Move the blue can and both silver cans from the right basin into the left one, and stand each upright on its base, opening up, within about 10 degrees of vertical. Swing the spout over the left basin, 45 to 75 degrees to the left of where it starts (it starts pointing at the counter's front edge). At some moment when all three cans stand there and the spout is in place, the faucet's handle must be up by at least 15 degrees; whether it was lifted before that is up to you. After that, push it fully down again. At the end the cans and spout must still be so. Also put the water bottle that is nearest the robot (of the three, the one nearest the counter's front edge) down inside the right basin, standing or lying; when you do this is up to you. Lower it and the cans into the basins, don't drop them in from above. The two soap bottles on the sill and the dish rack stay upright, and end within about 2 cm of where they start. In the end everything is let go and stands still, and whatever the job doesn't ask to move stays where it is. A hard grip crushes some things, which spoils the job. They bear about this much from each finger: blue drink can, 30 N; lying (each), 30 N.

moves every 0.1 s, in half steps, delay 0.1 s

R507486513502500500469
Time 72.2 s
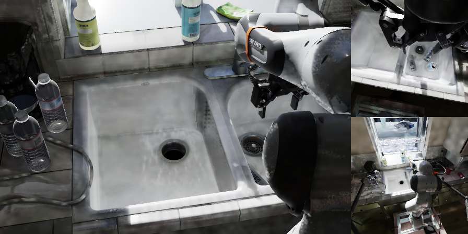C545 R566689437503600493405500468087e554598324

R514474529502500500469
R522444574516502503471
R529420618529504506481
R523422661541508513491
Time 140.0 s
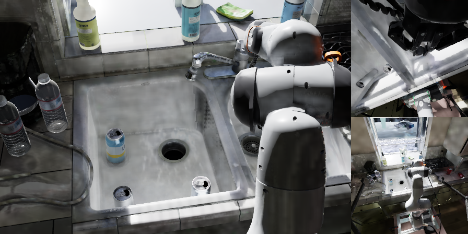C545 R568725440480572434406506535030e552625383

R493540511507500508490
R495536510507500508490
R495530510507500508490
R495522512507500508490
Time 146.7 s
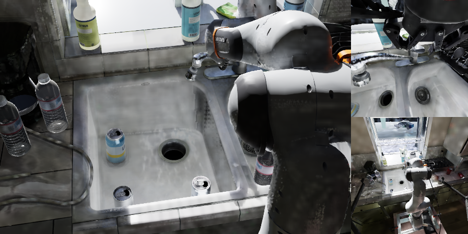C545 R552688501507588547401501512060e547605355

R503494514506496504460
R503494512506496504463
R503496510506496502473
R503500508504496502483
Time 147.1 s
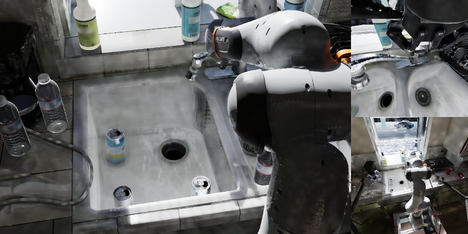C545 R553688502506587548401501511036e547605356

R500500506504498502486
R500500506504498502486
R500500506504498502486
R500500506
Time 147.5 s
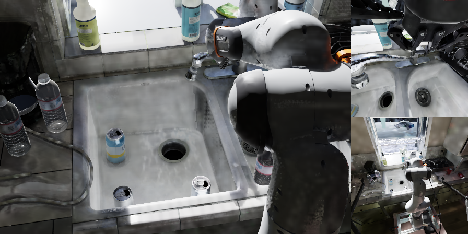C545 R553688502506587548401501511035e547605356

R500500506
R500500506
R500500506
R501496508500500502490
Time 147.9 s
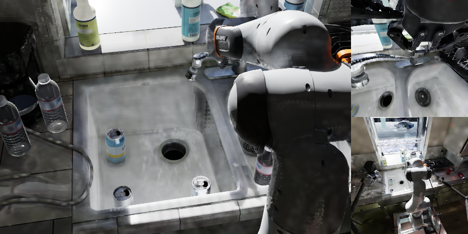C545 R553688502505587548401501510035e547605356

R501492510498500502490
R501480516490500503490
R500468522484500503490
R500458530478502504490
R501450536474502504490
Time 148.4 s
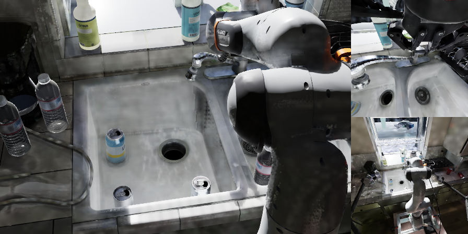C545 R553687502505590544400501510035e547606358

R501448542474502504490
R504446546476502504490
R503450544482502503490
R503456542488502503490
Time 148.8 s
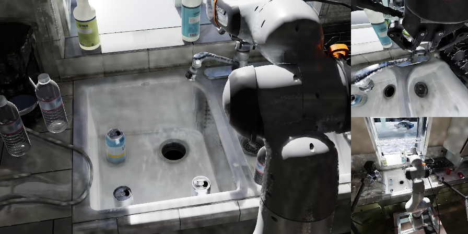C545 R553682505504595531400500510035e546610365

R503464534494500502490
R502472526
R502478522
R501482518
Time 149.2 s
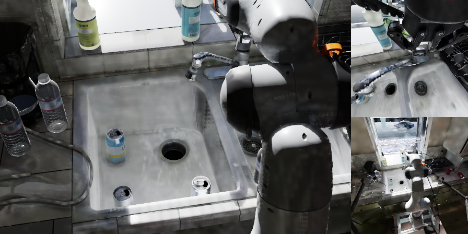C545 R553680508503596526401500510035e546613370

R501484516
R501484514
R501486512
R501486512
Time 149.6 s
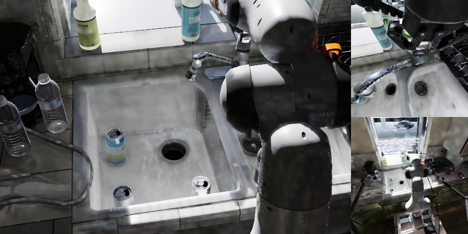C545 R553679508503597526401500510035e546614371

R501486512
R500494500506500500490
R499502486510500499490
R498510474514500499490
R497518460518500499490
R496524450516500497490
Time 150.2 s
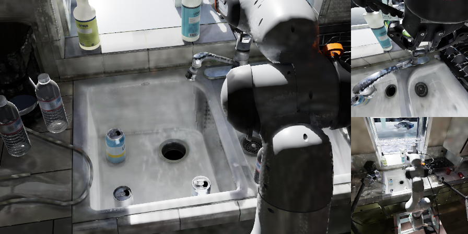C545 R553679508502596529400499510035e546612369

R495530442514500497490
R495536440512502497490
R495542438512502497490
R495546436510502497490
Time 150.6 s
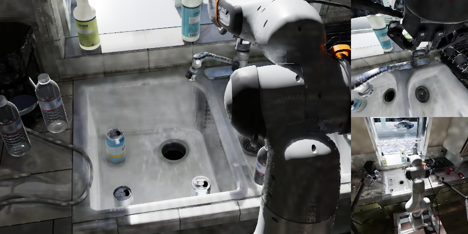C545 R554681507502592538400499509035e547608363

R493552434508502497490
R493556434506504498490
R493562432506504498490
R493564434
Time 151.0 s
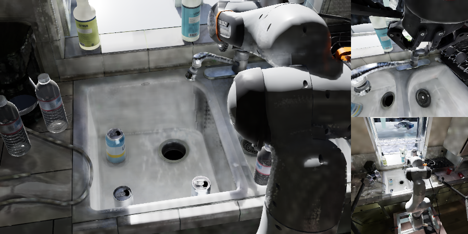C545 R553683505503589546400499509035e547606358

R493566434500502498490
R493566436
R493564438
R494552446494502498490
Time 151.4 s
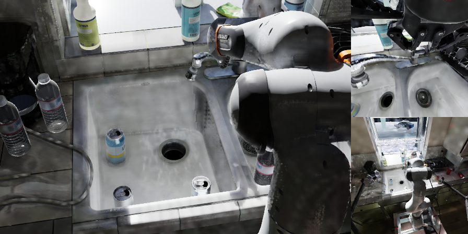C545 R553688502504587550400499509035e548605356

R494550446492502499490
R494550446490502499490
R494550446490502499490
R494550446490502499490
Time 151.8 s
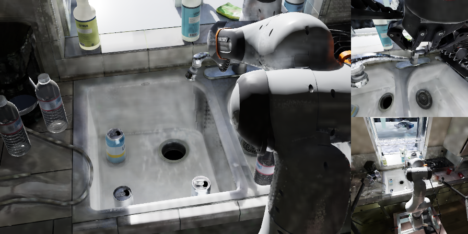C545 R553688502504586551400499509035e548604355

R494550446490502499490
R494550446490502499490
R494550446490502499490
R494550446490502499490
R494550446490502499490
R494550446488502499490
R494550446488502499490
R497538458488502499526
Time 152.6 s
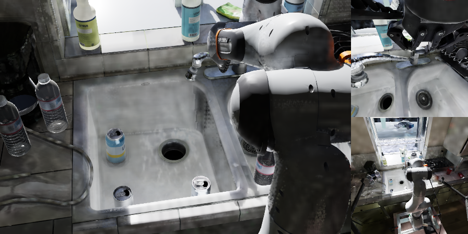C545 R553688502504586551400499509035e548604355

R498526472488502499526
R498506480490502499525
R500476494492502499516
R497454486494502498507
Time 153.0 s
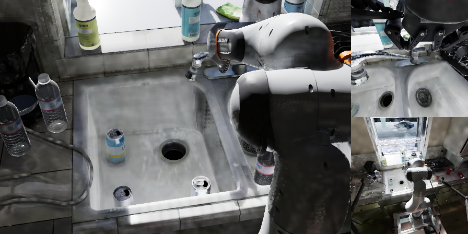C545 R553689501504587550400499509057e548604355

R496444474
R495438456496502498500
R491434442
R491434435498502498500
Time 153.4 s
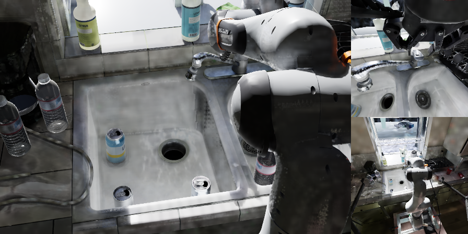C545 R553680502504586550400499509060e548604353

R490436431
R493454434
R493470436496504500500
R494492446494504500500
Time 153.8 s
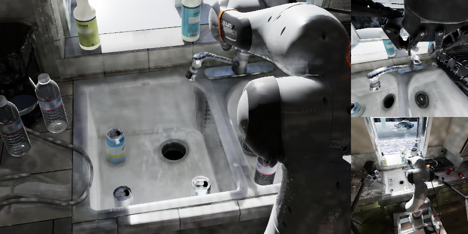C545 R552669498504586552400500508060e549601347

R494506454494504500500
R495514458494504498500
R495516462494504498500
R495514462494504498500
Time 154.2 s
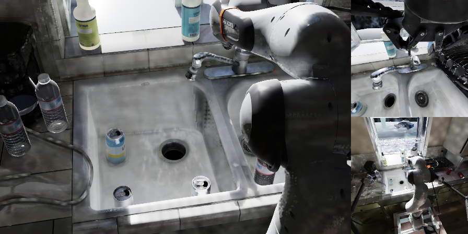C545 R552667496504586552400499509060e550601345

R495512464494504500500
R495508468
R498502476
R501500486
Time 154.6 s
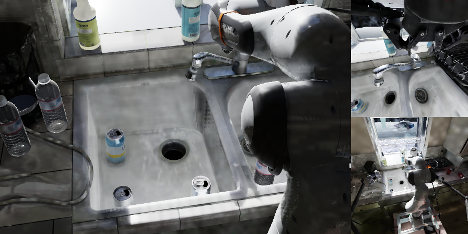C545 R551669493505587550401500510060e550600343

R502500494
hold
R500502506
R500502506
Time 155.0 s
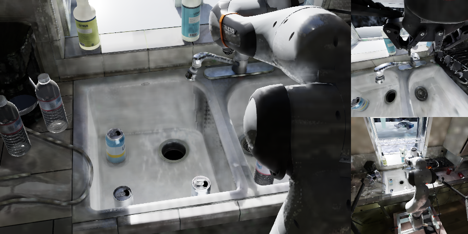C545 R552669491505587549401499511060e550600341

R500502506
R500502506
R500502506
R500502506
R500500506
R500500506
R500500506
R500500506
R500500506
R500498506
R500496506
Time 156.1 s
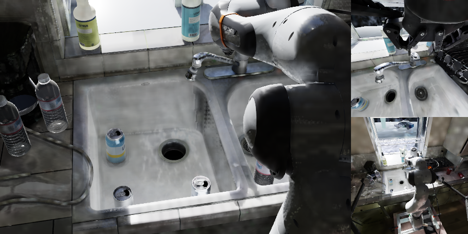C545 R552669491505587549401500511060e550600341

R500496506
R500498504
hold
hold
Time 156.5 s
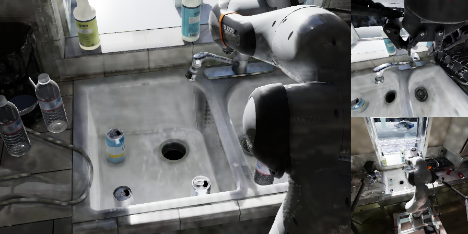C545 R552669492505587549401500511060e550600342

hold
hold
hold
hold
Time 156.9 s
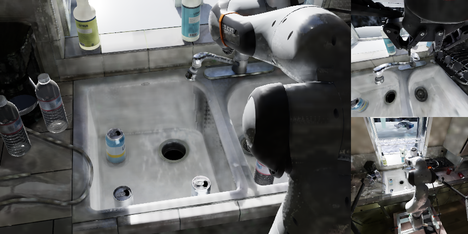C545 R552669492505587549401500511060e550600342

hold
hold
hold
hold
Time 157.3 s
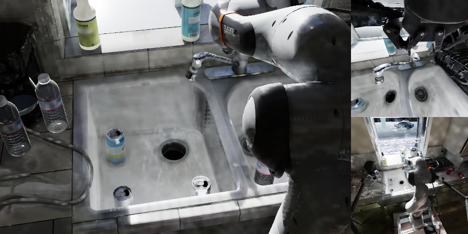C545 R552669492505587549401500511060e550600342

hold
hold
hold
hold
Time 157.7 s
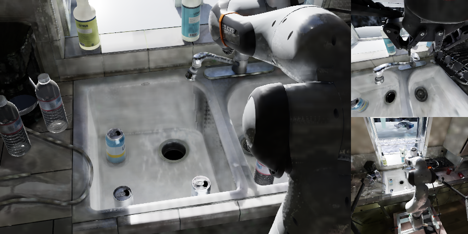C545 R552669492505587549401500511060e550600342

done
